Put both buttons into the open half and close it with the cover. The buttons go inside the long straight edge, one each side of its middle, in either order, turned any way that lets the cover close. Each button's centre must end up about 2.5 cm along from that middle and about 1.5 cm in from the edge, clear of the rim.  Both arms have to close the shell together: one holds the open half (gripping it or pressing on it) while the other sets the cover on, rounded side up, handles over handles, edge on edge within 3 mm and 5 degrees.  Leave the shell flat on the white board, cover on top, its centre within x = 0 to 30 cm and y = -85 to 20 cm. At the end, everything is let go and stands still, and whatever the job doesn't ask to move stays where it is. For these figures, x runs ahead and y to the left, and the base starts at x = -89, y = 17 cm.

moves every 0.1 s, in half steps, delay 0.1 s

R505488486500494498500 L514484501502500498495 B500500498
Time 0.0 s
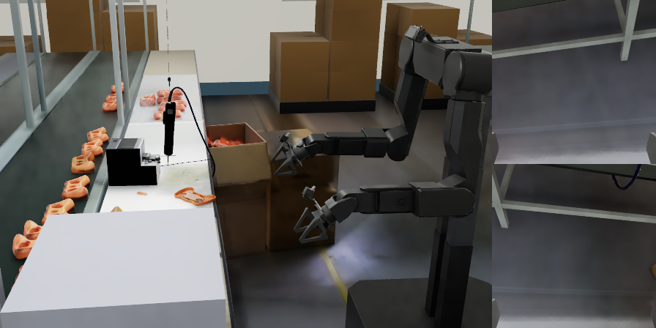C520 R524690763416555502492484598099e641666778 L535693628419556485494517598099e652665629

R510478469498486496500 L530466500502498494495
R509466456496480500489 L550454501506496494481
R509468454498478500489 L564460502508496492484
R511476459498480498495 L564466500506496492493
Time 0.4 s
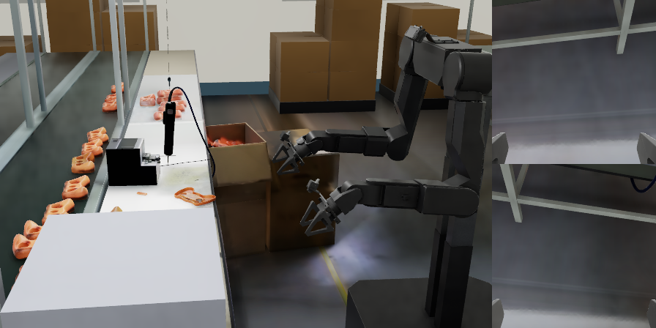C520 R526687757419558494483486598091e640665779 L541687630422561487493513599082e656666629

R511480457498480498493 L564468502506496494489
R511480455498478498493 L566466502508496492488
R513482453498478496500 L570470502509496490493
R511480455500480498492 L568470500506494492500
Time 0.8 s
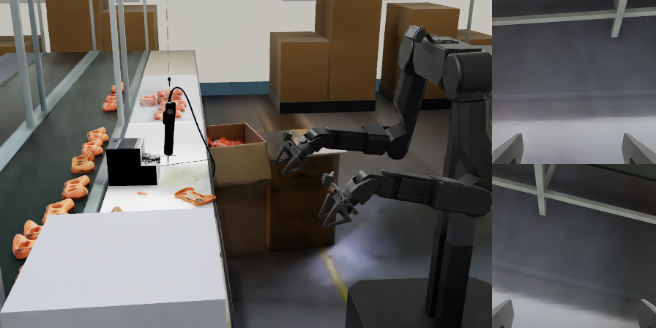C520 R529686748424562481467489594081e640665781 L556682631428569489491507599066e667665630

R507476452498478500492 L570472502508494492500
R505476452498478498500 L570474502508494492500
R507476450500476498492 L570476500507494490500
R512474437500470496492 L570476504511494491500
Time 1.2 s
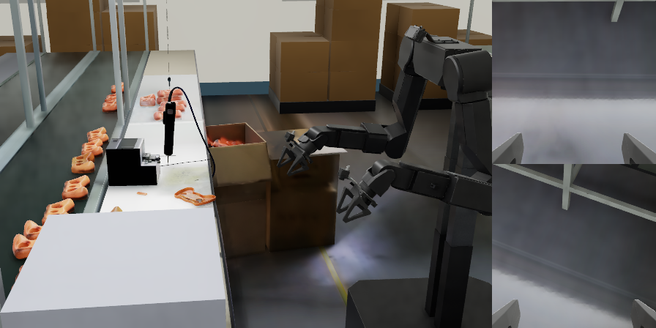C520 R532684741430565471455491589071e638664783 L568678630434574489488503599066e675664631

R514474433500468496492 L542484505506496496500
R510472432500470498500 L516492501
R512476435502470496500
R514478433500468496500
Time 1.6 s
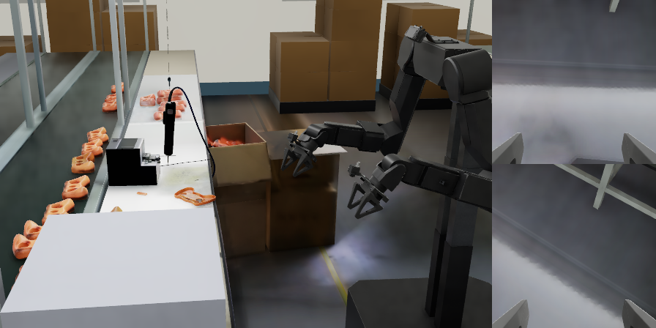C520 R535681728441569458437494577061e632663783 L575675631436576491486500599066e680663631

R514480435500470496500
R514486437502470494500
R516492433502470492500
R514494437504472492500
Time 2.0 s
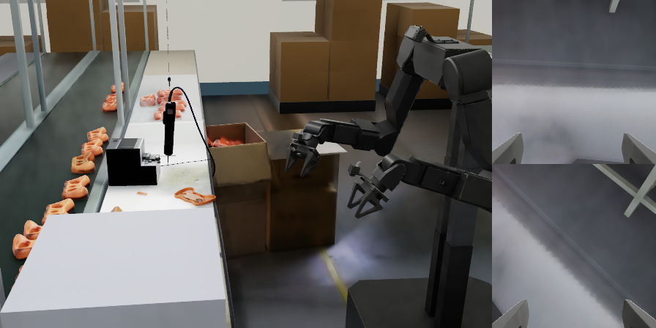C520 R540677714456573447420496560061e624661782 L574675631436576491486500599066e680663632

R509498454500482494500
R507496454498486496500
R511500457500484494500
R509496454500482496500
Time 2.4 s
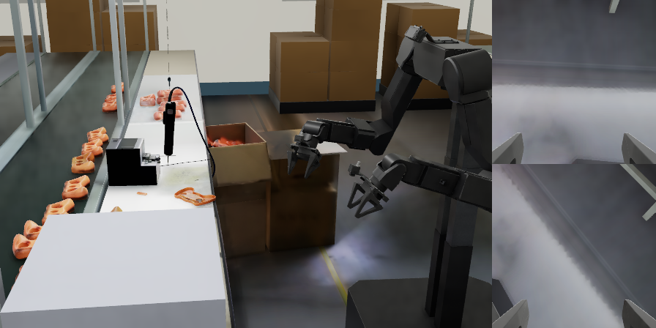C520 R542677708466575444413497550061e619659781 L574675631436576491486500599066e680663632

R504494460500486498500
R504498474498492498500
R506498474498492498500
R506498474498492496500
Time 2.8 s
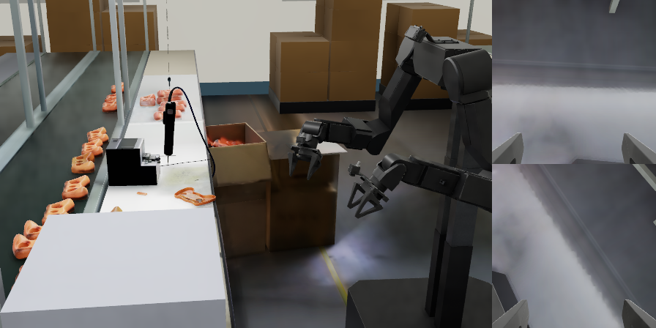C520 R543677704470576443411498545061e616659779 L574675631436576491486500599066e680663632

R504496470498492498500
R504496470500492498500
R506498470500490498500
R504496472498492498500
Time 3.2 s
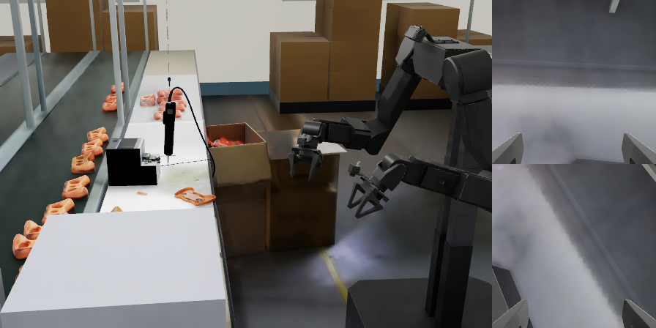C520 R544676702473577443409498541061e614658778 L575675631436576491486500599066e680663632

R501496480
R503498484
R503498486
R501498486
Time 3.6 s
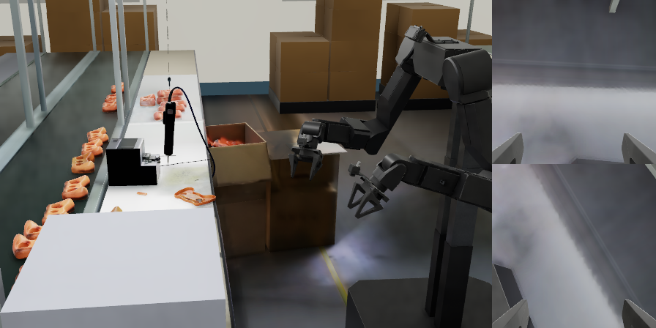C520 R544676700474578442408499539061e613658777 L575675631436576491486500599066e680663632

R503498484
R501498486
R501498488
R498500496
hold
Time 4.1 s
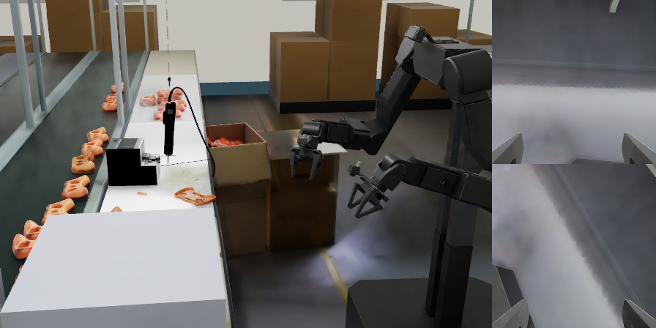C520 R544676699475577442408499538061e612658776 L575675631436576491486500599066e680663632

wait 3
B505501497
B509502494
B514504492
B518505491
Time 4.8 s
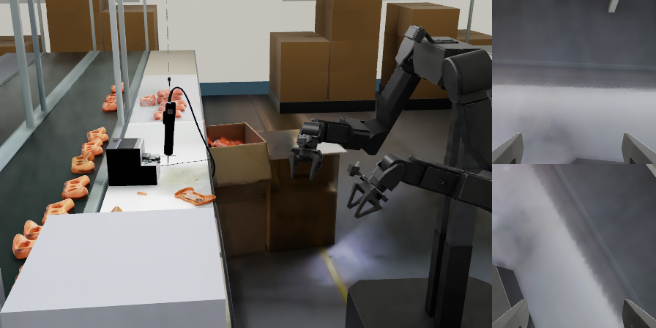C520 R543676699475577442408500539061e612658776 L574675632436576491487500599066e679663631

B520506491
B520506491
B520506491
B520506491
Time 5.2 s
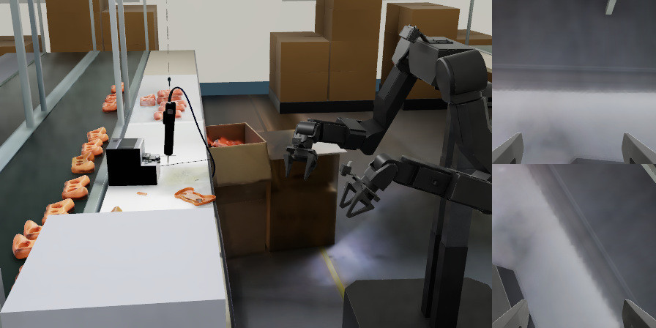C520 R539676700474577442408500540061e609658776 L568675632436576493488500599066e673663630

B520506491
B520506491
B520506491
B520506491
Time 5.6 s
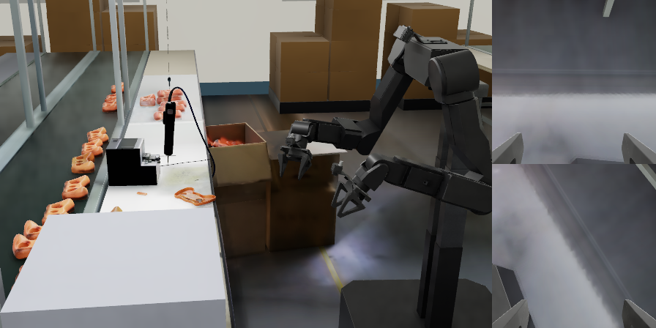C520 R534676702473577443409500542061e605658776 L562675633436576494490500600066e667663629

B520506491
B520506491
B520506491
B520506491
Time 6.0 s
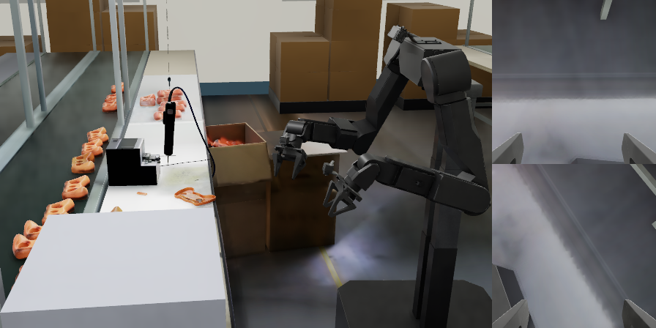C520 R528676703472577443410500544061e601658776 L555675634436576495492500600066e660663628

B520506491
B520506491
B520506491
B520506491
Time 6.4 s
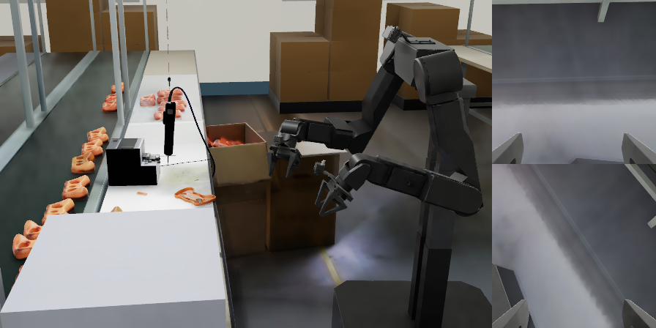C520 R524676704471577444411500546061e598658776 L549675635436576496494500600066e654663627

B520506491
B520506490
B520506490
B520506491
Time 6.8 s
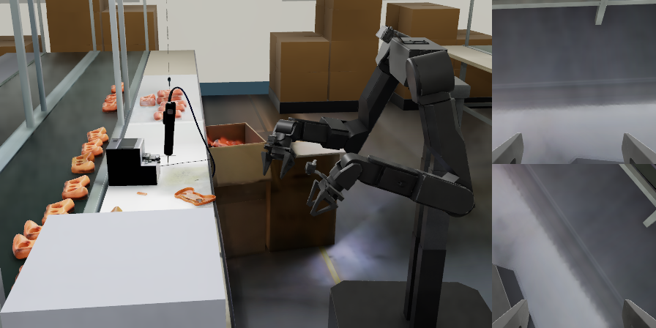C520 R519676706470577444412500547061e594658776 L542675636435576498496500600066e648663626

B520506491
B520506491
B520506491
B520506491
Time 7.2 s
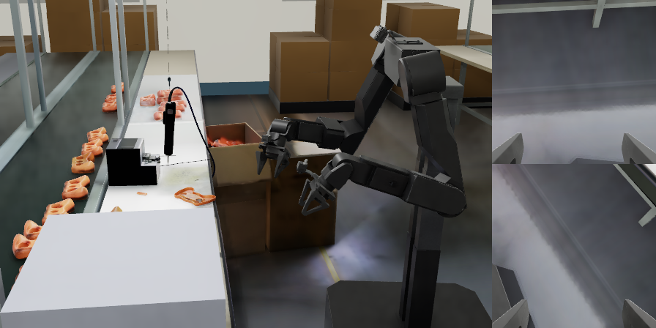C520 R514676707469577445413500549061e591658777 L537675637435576499498500600066e642663625

B520506491
B520506491
B520506491
B520506491
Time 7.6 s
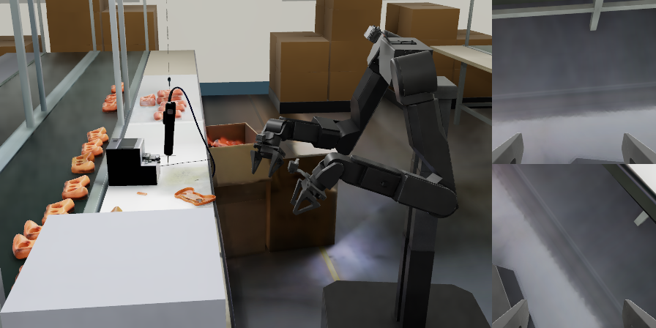C520 R510676709468577445414500550061e588658777 L531675638435576500500500600066e636663624

B520506491
B520506491
B520506491
B520506490
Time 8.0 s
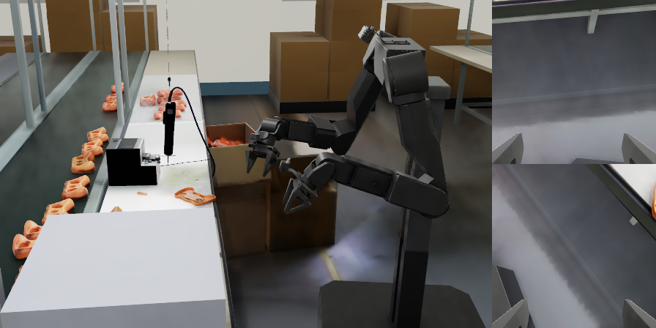C520 R505676711467577446415500552061e584658777 L525675639435576501501500600066e629663624

B520506491
B520506491
B520506491
B520506491
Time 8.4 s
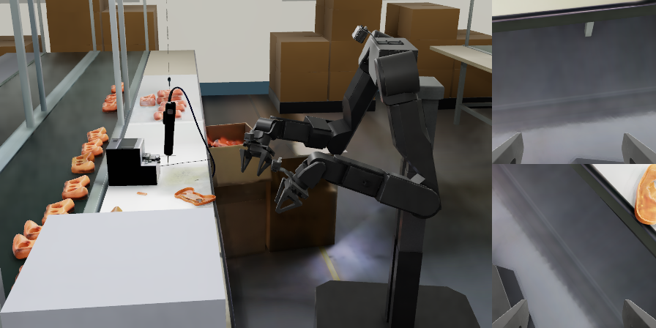C520 R500676713466577447416500553061e581658777 L519675641435576502503500600066e623663623

B520506490
B520506491
B520506491
B520506491
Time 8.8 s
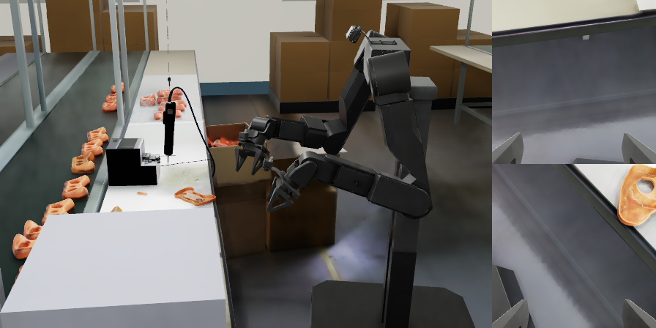C520 R496676715465577447417500555061e577658778 L513675643435576503505500600066e617663623

B520506491
B520506490
B520506491
B520507491
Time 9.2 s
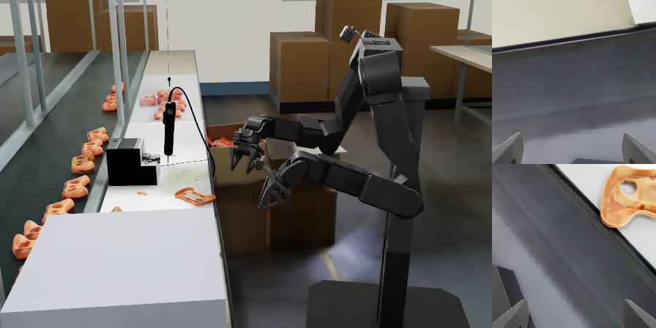C520 R490676717464577448418500557061e573658778 L506675645436576505507500600066e609663623

B520507491
B520507491
B520506491
B520506491
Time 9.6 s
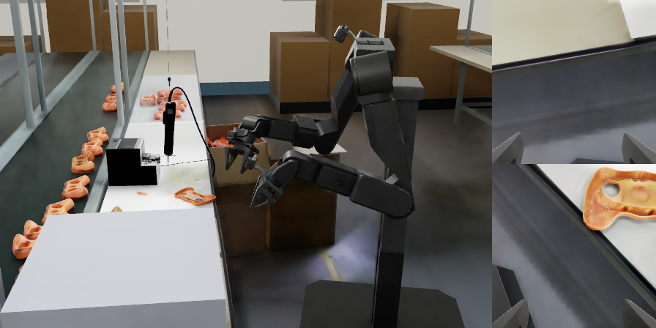C520 R486676719463577449419500558061e570658779 L500675646436576506509500600066e603663623

B520506490
B520506491
B520506491
B520506491
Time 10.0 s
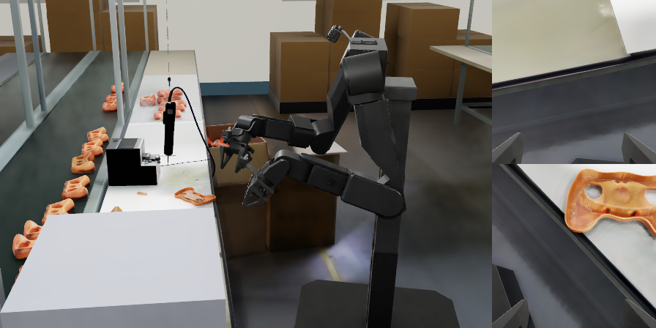C520 R482676721462577449420500560061e567658780 L495675648436576507511500599066e597663623

B520506491
B520506490
B520506490
B520506491
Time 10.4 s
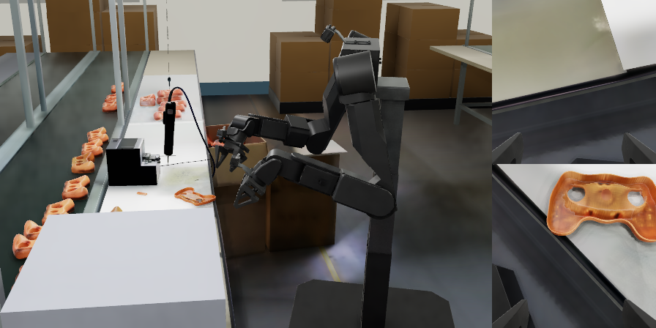C520 R477676724461577450421500561061e563658780 L488675650436576508513500599066e590663623

B519506491
B519506491
B519506491
B520506491
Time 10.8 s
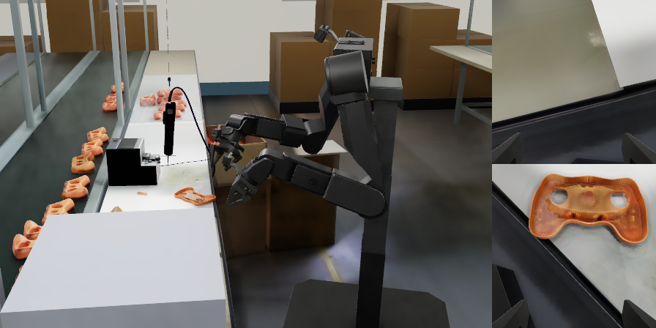C520 R472676726460577451422500563061e560658781 L482675652436576510515500599066e584663623

B520506491
B520505491
B520505491
B520505490
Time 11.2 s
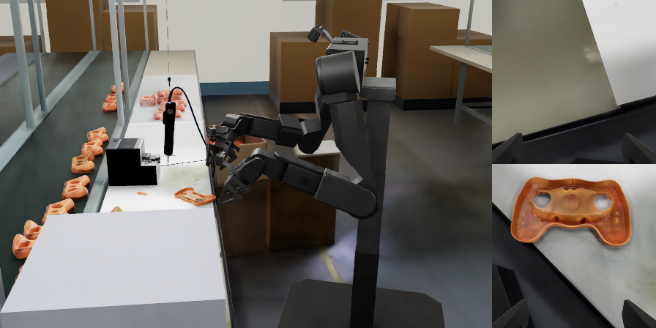C520 R468676728459577451423500564061e557658781 L477675654436576511516500599066e578663623

B520505491
B520504490
B521504490
B521504490
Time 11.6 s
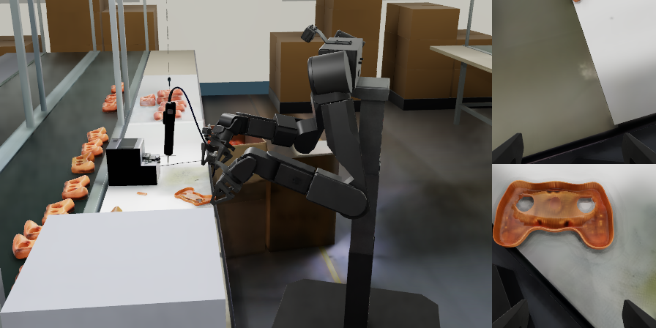C520 R464676730458577452424500566061e553658782 L472675656436576512518500598066e572663623

B521504491
B516503494
B511502497
B506501498
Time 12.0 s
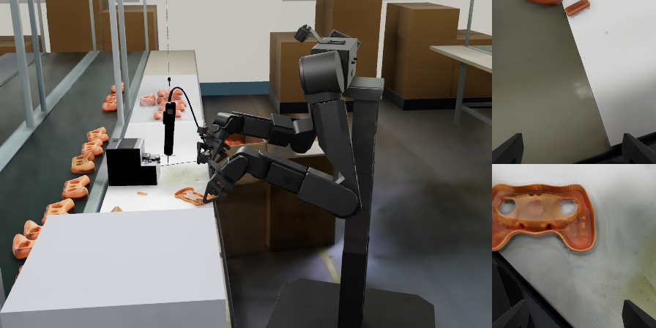C520 R459676732457577453426500567061e550658783 L466675659437576513520500598066e566663624

hold
hold
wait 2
L480504504499494496500
L463506509498486494500
